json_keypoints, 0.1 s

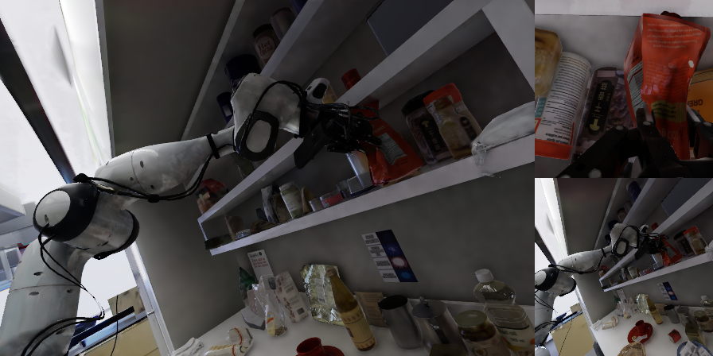R 751 -291 592, 73 -15 -66, 10 99 -12, 28. Camera 189 -666 543, 55 82 13, 79 -46 -41
{"arm": {"points": [663.0, -272.7, 671.9, 748.6, -314.6, 595.3, 753.3, -267.3, 589.5]}}

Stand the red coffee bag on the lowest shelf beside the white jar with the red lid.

{"arm": {"points": [663.0, -272.7, 671.9, 746.7, -334.4, 597.7, 755.2, -247.4, 587.1]}}
